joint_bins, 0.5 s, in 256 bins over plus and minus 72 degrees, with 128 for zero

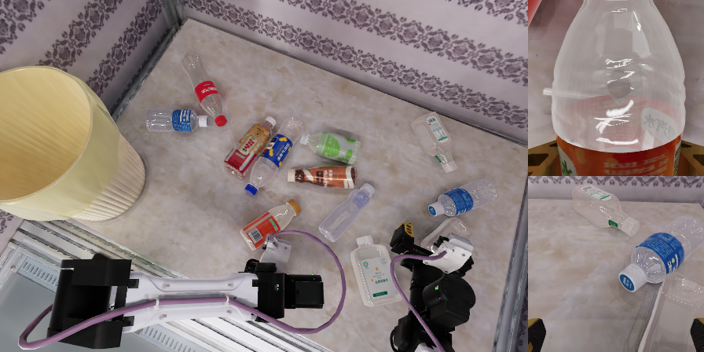R joints 2 86 22 43 3 0, 387 -302 93, 93 -2 -37, -1 -100 3, 93. L joints -67 110 73 -53 -5 -74, 151 -6 26, 9 2 -100, 14 -99 -1, 54. Camera 161 6 773, 28 13 -95, 41 -91 0

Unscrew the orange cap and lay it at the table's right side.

127 99 147 65 93 165 218 138 114 148 104 132 163 37
